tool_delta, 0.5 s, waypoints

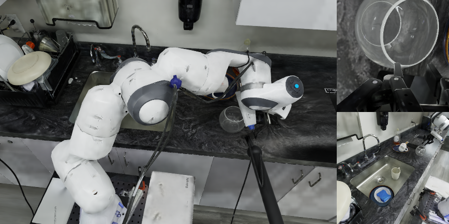R 342 814 662, -12 89 45, -21 -46 86, 34. Camera 944, 0 78 63, 100 0 0

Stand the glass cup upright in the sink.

R534536523500500500501
